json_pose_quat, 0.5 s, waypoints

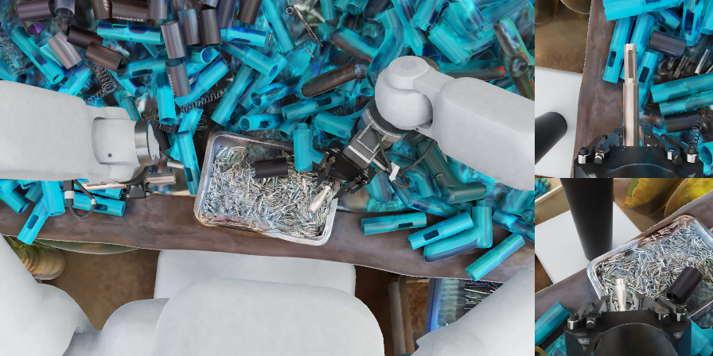R 291 -117 73, -39 30 -87, 53 84 5, 29. L 280 194 97, 1 0 -100, 98 17 1, 21. Camera 115 -30 1260, 16 1 -99, 9 -100 0
{"right": {"position": [0.291, -0.117, 0.073], "rotation": [0.236, -0.264, -0.931, -0.092], "gripper": 0.029}, "left": {"position": [0.280, 0.194, 0.097], "rotation": [0.003, 0.643, 0.766, 0.001], "gripper": 0.021}}

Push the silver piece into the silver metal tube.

{"right": {"position": [0.277, -0.107, 0.042], "rotation": [0.236, -0.259, -0.932, -0.092], "gripper": 0.030}, "left": {"gripper": 0.000}}
